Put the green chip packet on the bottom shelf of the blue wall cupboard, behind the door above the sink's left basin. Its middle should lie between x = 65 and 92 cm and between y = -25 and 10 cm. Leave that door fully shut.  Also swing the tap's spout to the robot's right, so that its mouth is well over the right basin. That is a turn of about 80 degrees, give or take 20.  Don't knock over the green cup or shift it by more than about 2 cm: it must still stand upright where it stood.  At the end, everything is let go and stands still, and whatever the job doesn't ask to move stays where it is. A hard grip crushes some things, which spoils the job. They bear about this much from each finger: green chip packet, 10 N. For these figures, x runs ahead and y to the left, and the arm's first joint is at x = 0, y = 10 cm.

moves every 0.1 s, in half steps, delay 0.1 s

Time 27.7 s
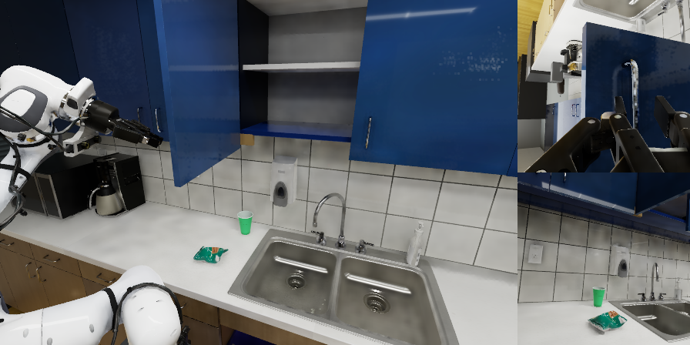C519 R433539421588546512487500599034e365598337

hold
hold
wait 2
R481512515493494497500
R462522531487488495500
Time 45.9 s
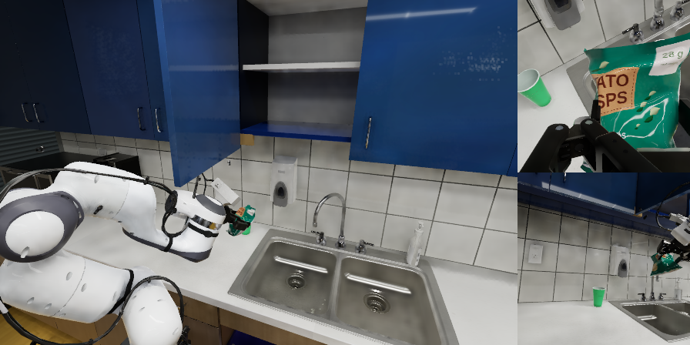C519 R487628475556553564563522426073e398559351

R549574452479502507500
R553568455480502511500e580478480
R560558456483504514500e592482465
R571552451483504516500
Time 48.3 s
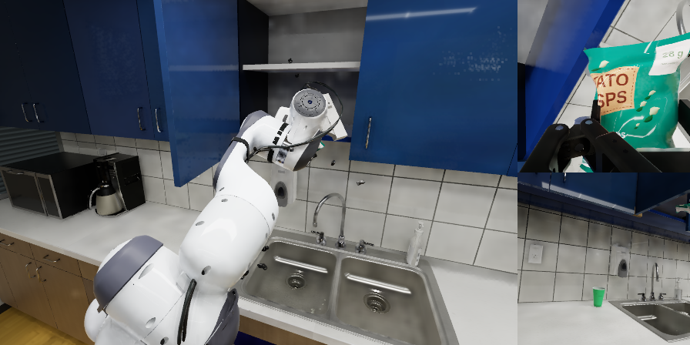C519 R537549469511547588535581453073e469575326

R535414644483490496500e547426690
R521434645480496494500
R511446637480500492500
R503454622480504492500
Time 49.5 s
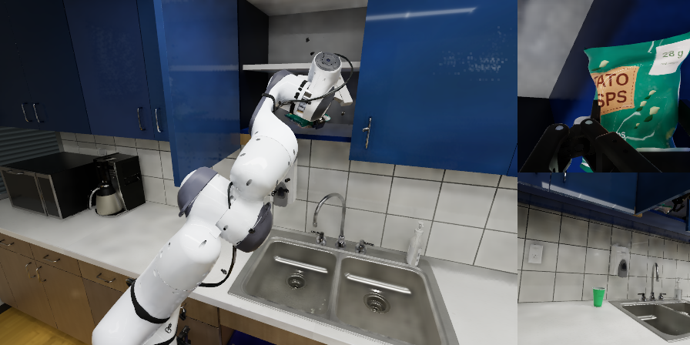C519 R550533511507553584531579447073e482566378

R482508539490502490500
R479506535490500490500
R476504532490500492500
R476502530492500492500
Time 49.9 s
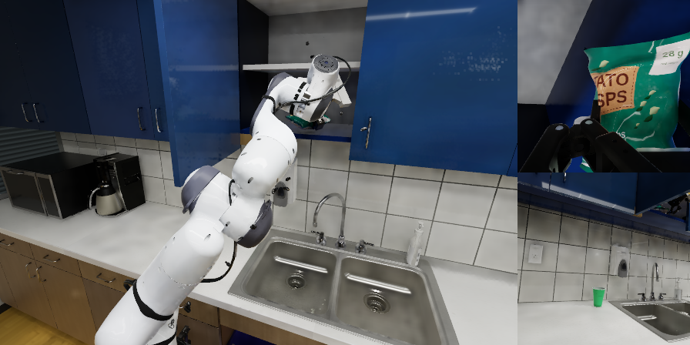C519 R552536515508555583530578446073e482567383

R476502530492500492500
R476502528492498492500
R476502530492498492500
R475498526494498491500
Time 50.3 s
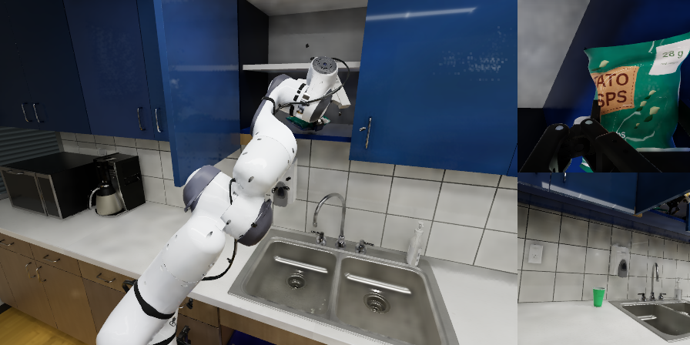C519 R552537517509555583529578445073e482567385

R472496521494498491500
R473494516494498491500
R474492514494498491500
R474492514494498491500
R473492514494498491500
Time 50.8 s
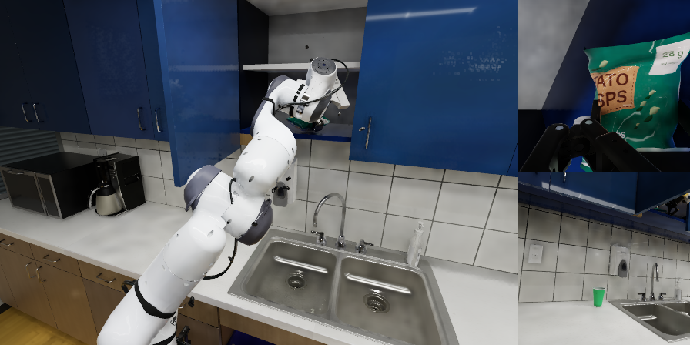C519 R552537518509556582530577444073e482568386

R474494512494498493500
R483496506495498495500
R491498498
R501498494
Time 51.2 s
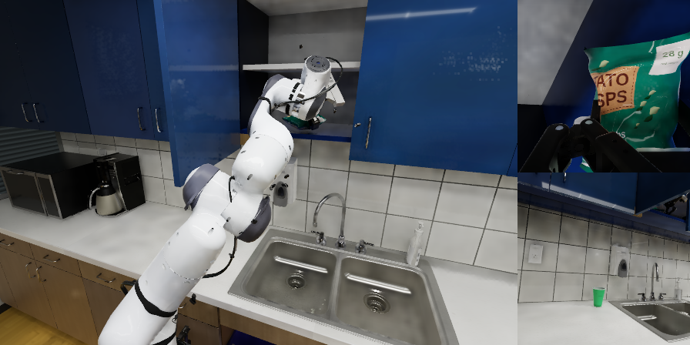C519 R548537520510557582533576443073e481567388

R503500495
R503502497
hold
hold
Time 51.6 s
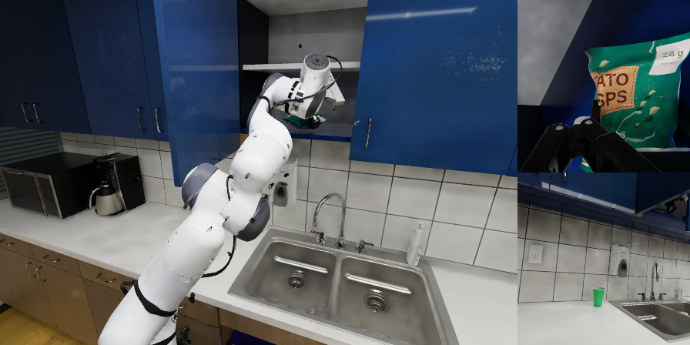C519 R549536520511558581532575442073e480567388

hold
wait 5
R498498502500498500507
R498496502500498500507
R497492497500500500512
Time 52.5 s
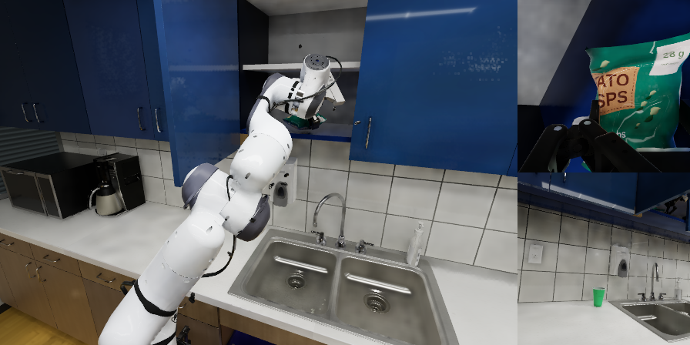C519 R549537520510558581533575442077e480567388

R498488490502500500507
R494482475500500500505
R489476461
R480470439
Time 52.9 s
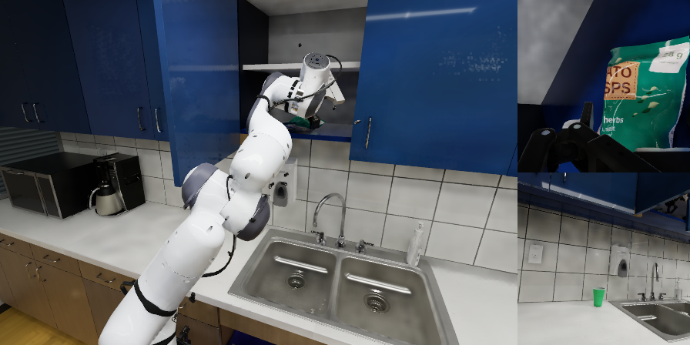C519 R548535519510557581533575443087e480567387

R472466422
R465474409500500502500
R458482407501498504500
R456492407501498504500
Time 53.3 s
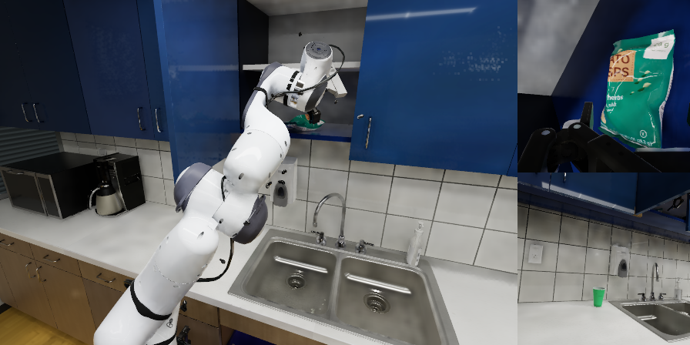C519 R545528508509555583532577445087e478564379

R466504432
R463510437503498503500
R457510436506496507500
R449506428510494510500
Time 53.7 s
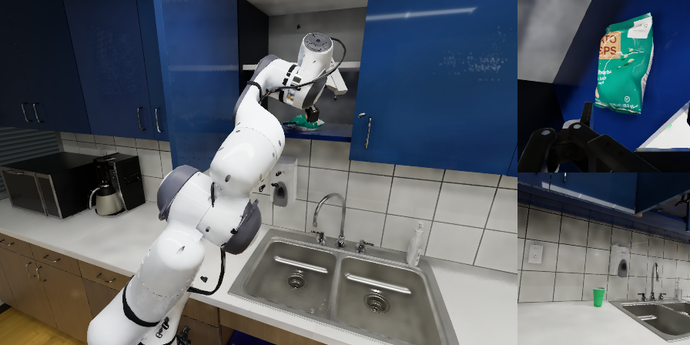C519 R540526495507556583532577445087e474561365

R460502439512496509500
R457504436515496513500
R448506434518494514500
R440506427519494518500
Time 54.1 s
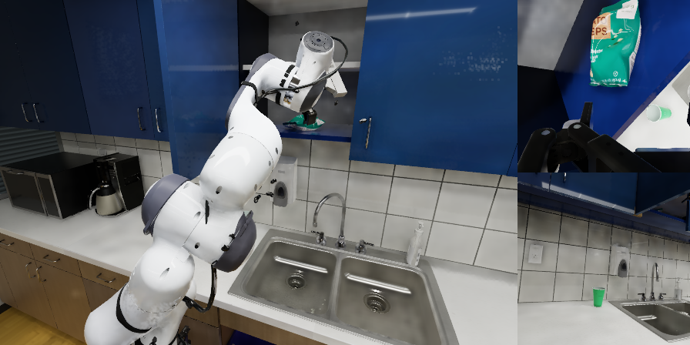C519 R535526484504553585530580449087e472563353

R447504440516496515500
R443502437516500517460e494544401
R436502435516502517460e487546398
R428504428518506516460
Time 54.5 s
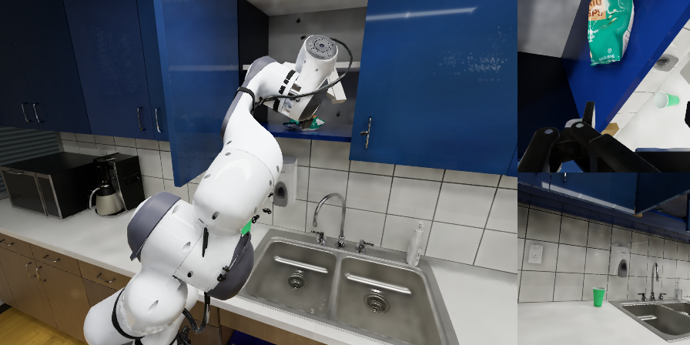C519 R530526476499549587526584453079e471566342

R439504438515506513460
R438506434513510511460
R434504433513514511460
R428504428513518511460
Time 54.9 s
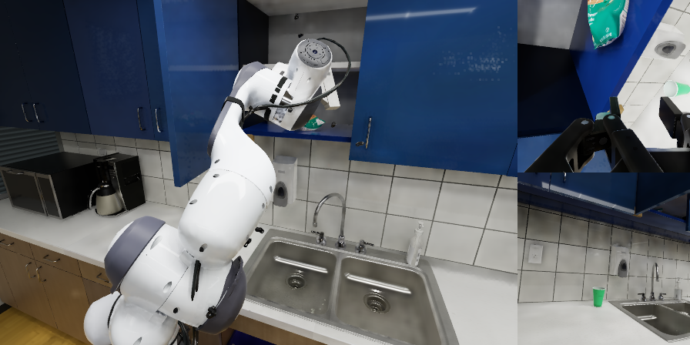C519 R523525466498544590520588457038e468571330

R439506440510516510467
R437506438510520508477
R434506437510522508487
R429506430510524510500
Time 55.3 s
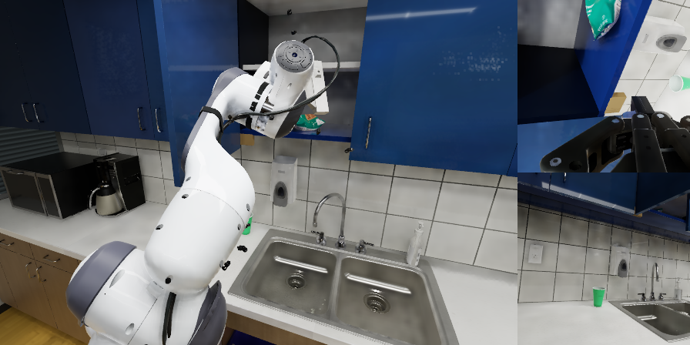C519 R515525457502540591513591460001e461575320

R442508441510522506500
R441508438510524506500
R438508436510528506500
R431506432510530506500
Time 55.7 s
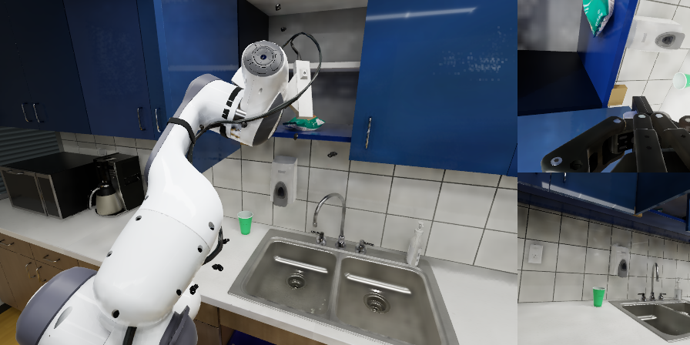C519 R507524448509538592506592462000e451579312

R442506443507526505500
R442508441509530504500
R441508440509532504500
R436508435509536504500
